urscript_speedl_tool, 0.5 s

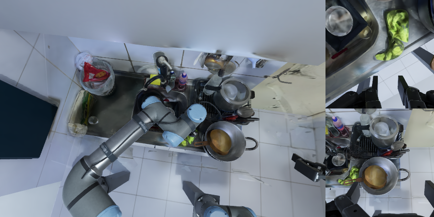R 437 508 1, 5 87 49, 99 1 -12, 88. L 118 918 151, -5 100 -6, 75 0 -66, 30. Camera 1312, 0 96 29, 100 0 0

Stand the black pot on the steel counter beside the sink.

speedl(in_tool([0.000, 0.000, 0.000, 0.00, 0.00, 0.00]), a=5) # right
rq_move(0) # right
speedl(in_tool([0.081, -0.301, 0.232, -0.17, 0.21, -1.33]), a=5) # left
rq_move(167) # left
